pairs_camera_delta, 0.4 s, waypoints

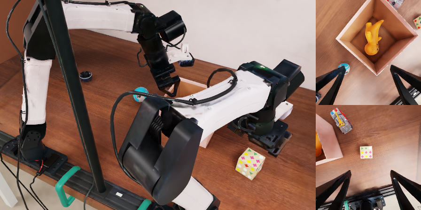R 246 91 711, 25 53 81, 72 46 -52, 84. L 31 -67 911, 31 64 70, 27 65 -71, 99. Camera 717, 0 -75 -66

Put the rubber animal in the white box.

R: position x=+0 y=+0 z=+0 rotation rx=+0.1 ry=+0.0 rz=+0.0 grip=+1 | L: position x=-15 y=-9 z=-8 rotation rx=-0.6 ry=+2.0 rz=-0.6 grip=+1
